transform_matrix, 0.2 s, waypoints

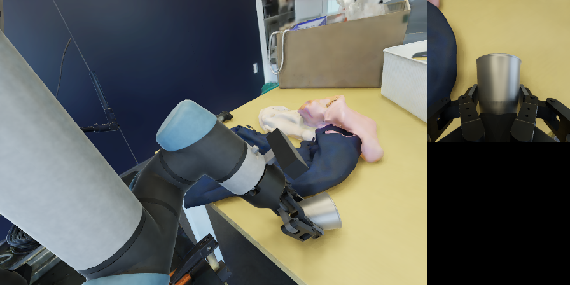R 528 -198 22, 49 -31 -81, -54 -84 0, 53. Camera 303 -361 362, 39 78 -49, 81 -54 -23
matrix: 0.681 -0.541 0.494 0.528 -0.440 -0.841 -0.315 -0.198 0.585 -0.003 -0.811 0.022; gripper: 0.053

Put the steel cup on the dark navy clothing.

matrix: 0.676 -0.542 0.499 0.528 -0.437 -0.840 -0.321 -0.199 0.594 -0.001 -0.805 0.014; gripper: 0.013
